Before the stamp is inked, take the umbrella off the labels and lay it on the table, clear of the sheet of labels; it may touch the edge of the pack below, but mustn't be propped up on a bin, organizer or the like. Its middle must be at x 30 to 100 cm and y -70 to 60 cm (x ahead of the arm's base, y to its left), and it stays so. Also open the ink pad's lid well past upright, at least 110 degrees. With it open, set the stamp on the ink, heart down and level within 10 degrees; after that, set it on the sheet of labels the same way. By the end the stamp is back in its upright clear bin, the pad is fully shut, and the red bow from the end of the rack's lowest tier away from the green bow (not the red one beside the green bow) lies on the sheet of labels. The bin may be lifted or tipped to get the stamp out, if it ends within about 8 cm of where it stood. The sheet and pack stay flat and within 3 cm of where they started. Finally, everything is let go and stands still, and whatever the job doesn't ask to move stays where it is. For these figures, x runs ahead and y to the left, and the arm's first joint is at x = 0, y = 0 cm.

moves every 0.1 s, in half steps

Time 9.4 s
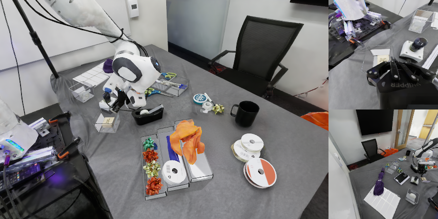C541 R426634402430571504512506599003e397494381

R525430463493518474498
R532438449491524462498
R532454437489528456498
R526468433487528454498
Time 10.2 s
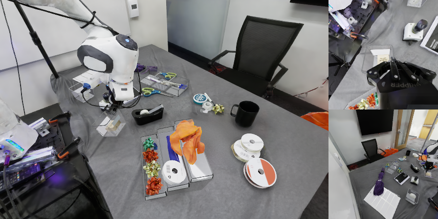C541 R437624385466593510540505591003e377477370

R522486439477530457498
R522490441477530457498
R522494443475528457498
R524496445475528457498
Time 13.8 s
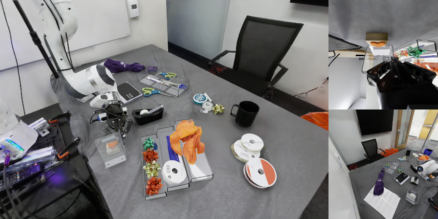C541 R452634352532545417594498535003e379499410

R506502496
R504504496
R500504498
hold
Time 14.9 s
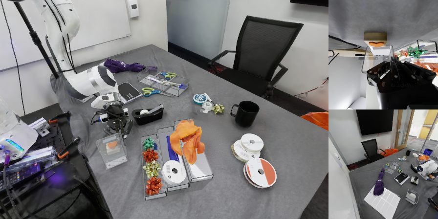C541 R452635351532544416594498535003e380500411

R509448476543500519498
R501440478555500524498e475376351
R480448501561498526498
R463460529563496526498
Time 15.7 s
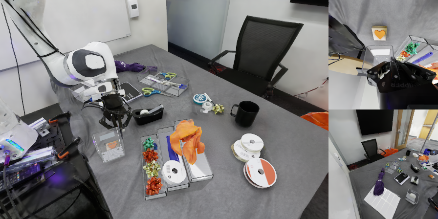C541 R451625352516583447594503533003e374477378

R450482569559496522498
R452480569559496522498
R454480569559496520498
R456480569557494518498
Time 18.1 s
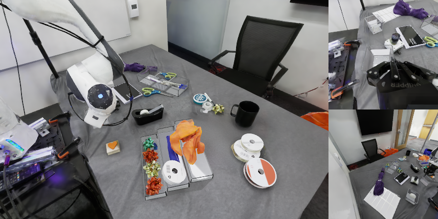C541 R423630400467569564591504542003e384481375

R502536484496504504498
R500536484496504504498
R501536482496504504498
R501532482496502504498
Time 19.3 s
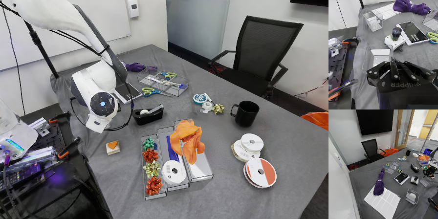C541 R423635399467569564591506541003e388485377

R502504494
R502500498
hold
hold
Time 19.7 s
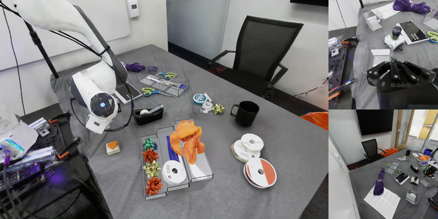C541 R423635398467569564591506540003e388485377

R500500500498498500526
R500500500498498500526
R500500500498498500523
R498500500498500500514
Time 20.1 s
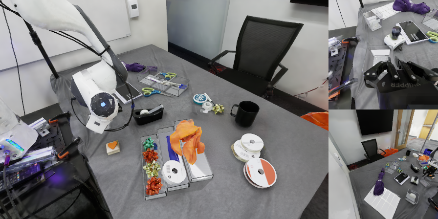C541 R423635398467570564591506540025e388485377

R498500500498500500506
hold
hold
R496498500
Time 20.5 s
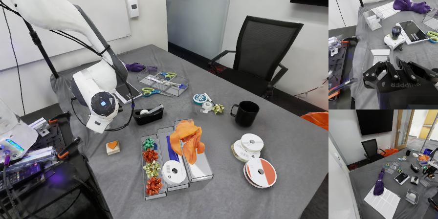C541 R423635398467570563591506541028e388485378

R496498498
R496498498
R496498500
hold
R506454486
R515410470
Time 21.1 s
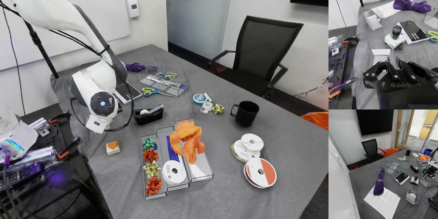C541 R423634397467571562591507541028e387484377

R528410449500500500540
R536422435504502500540
R534446427508502502540
R522472443508500504540
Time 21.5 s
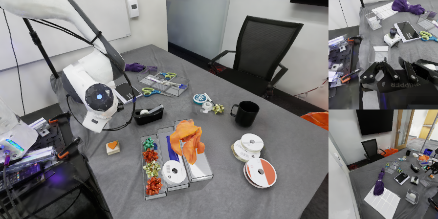C541 R429625387469572562592505540053e383480371

R522494437508498506534
R524510431510496504525
R528522419512494504516
R522524429512494504508
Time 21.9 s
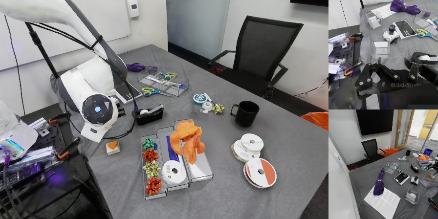C541 R432624378470570565593504538082e387482368

R520532425514494504500
R518538423516492504500
R520542421518492505500
R518538433516492504500
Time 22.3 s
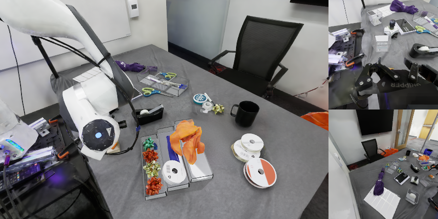C541 R435628367470567568593503538082e395488366

R516538440516492504500
R514534450514492504500
R511530458514492502500
R511526464514492502500
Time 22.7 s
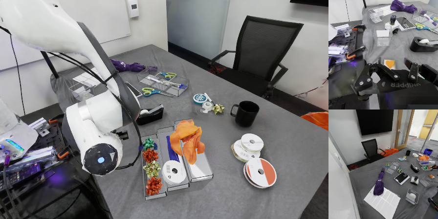C541 R437632359470565570592502538082e402494363

R509520470514492502500
R507516476514494502500
R505514480512494502500
R503514482512494502500
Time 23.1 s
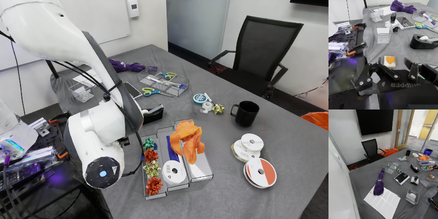C541 R438634355470563571592501538082e405498361

R502512484512494502500
R500512484512494502500
R500510486512494502500
R498508492510494502500
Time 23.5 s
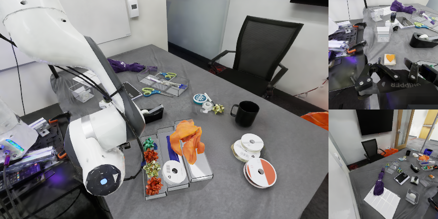C541 R439635353470563572592501538082e407500359

R498506496510494502500
R496504500510494502500
R496504502510494502500
R496504500510494502500
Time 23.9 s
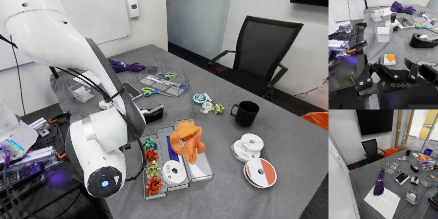C541 R439635353469561573592500539082e407501359

R496504498508494502500
R498504496506496502500
hold
hold
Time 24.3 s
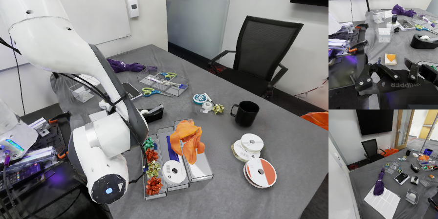C541 R438636352467558574591500541082e409503357

hold
hold
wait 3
R496512508
R494526514
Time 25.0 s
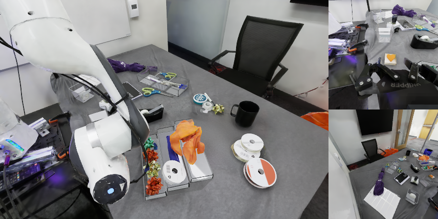C541 R439637353467558574591500541082e409504357

R491538518
R489544518
R494546514
R500540508496504496500
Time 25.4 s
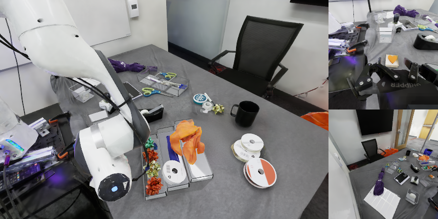C541 R436640355464557574590501543082e411506358

R504536506496506496500
R506532504496506494500
R506532504496506494500
R506534504496506494500
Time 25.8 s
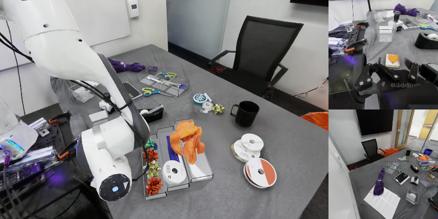C541 R436643356464557574590501543082e412507358

R504536506496506496500
R504532504496506496500
R504526502496504496500
R506522498496504494500
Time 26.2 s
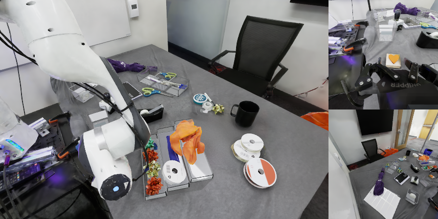C541 R435645357464557574590502543082e412508358

R508518498496506494500
R510516496496506494500
R510516498496506496460
R504514498496504496460
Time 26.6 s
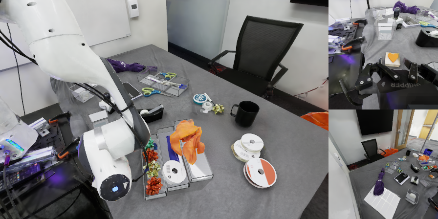C541 R436646357466558574591501542075e412508358

R500510500498502498460
R498504500500502498460
R500500500500502500460
R500500500500500500460
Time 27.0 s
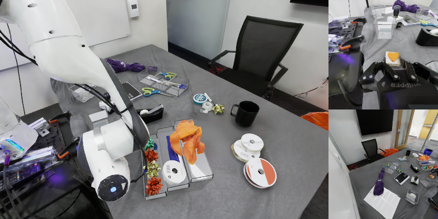C541 R436647357467559574591500541054e413509358

R500500500500500500460
R500500500500500500460
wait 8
R502466494490500496490
R504434486482500493490
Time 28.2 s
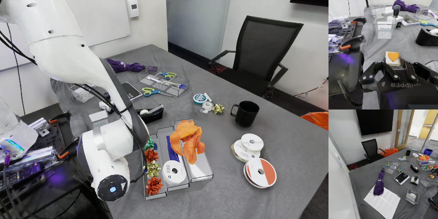C541 R436647357467559574591500541053e412508358

R509430476468500487490
R507428472458500485490
R503438474452502485490
R497450478450502484490
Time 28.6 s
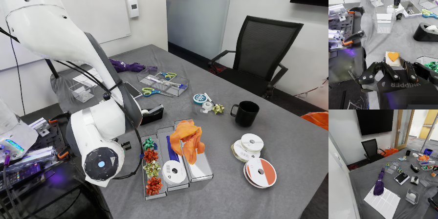C541 R440642351474574562591499541053e405498362

R495460478450502484490
R493466476450502484490
R495470474451502482490
R497470474453502483490
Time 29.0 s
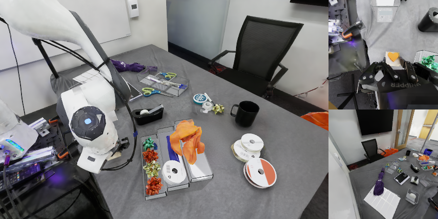C541 R442639344483592536591501540053e394487369

R499470474453502483490
R501470476455502483490
R503472476455504481490
R505474478455504481490
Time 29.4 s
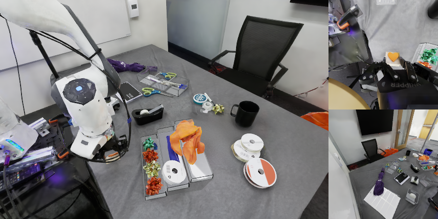C541 R443638339493599511592502539053e387483374

R505478478455502481490
R505480478455502481490
R507484478455502481490
R509488476453502481490
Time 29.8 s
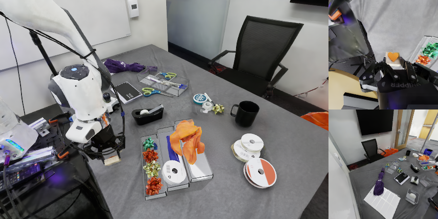C541 R444636335504599487592501538053e383483381

R511492472451502480490
R513496468447500480490
R515500466445500482490
R517502467445502480490
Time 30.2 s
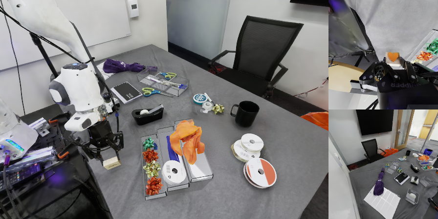C541 R444636332513593465593501538053e382489395

R519502467443502480490
R523502467443502478490
R525504467441500476490
R531504469439500474490
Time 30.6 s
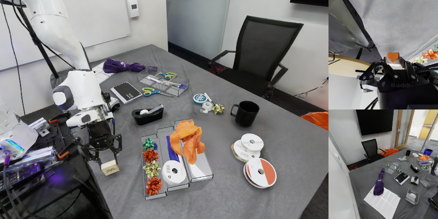C541 R442637329519580443593502536053e378506416

R535510473441498474490
R539514479447498476490
R537516483457498481490
R536514487467500483490e402686565
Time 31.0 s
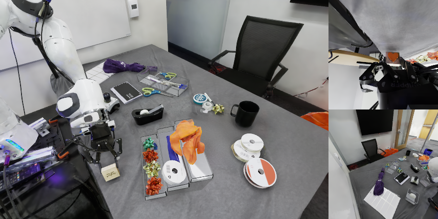C541 R443640326526563427593503536053e367531433

R534514493476500485490e421648540
R500500500500500500490
R500500500500500500490
R506498506
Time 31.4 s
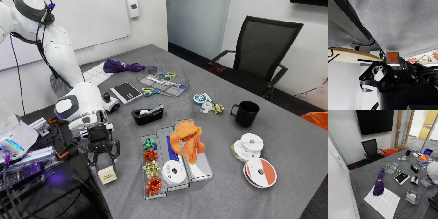C541 R441640324526560424593505536053e363537435

R508498508
R510498510
R512498510
R512496510
R514496510
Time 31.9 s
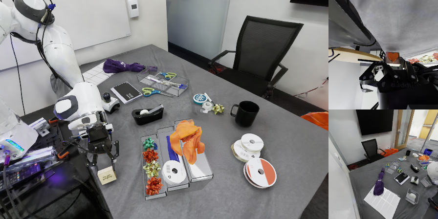C541 R440640324526560424593505536053e363537435

R512498510
R510498510
R508498508
R508498508
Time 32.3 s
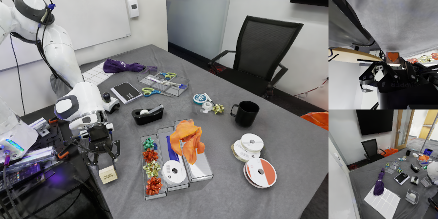C541 R441640324527560424593504537053e363537435

R504498506
hold
hold
hold
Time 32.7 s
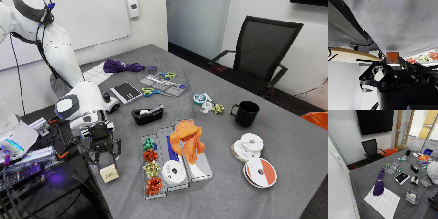C541 R442639325528560425593503537053e363537435

R496500498
R496500498
R496486498
R496472498
R494460498
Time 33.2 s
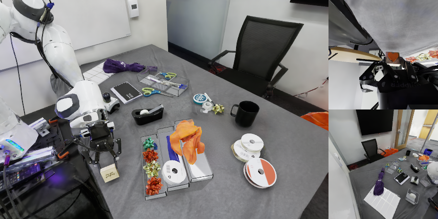C541 R443637325528559424593503537053e362536435

R492454500
R488454504
R488454504
R488468506504500506490
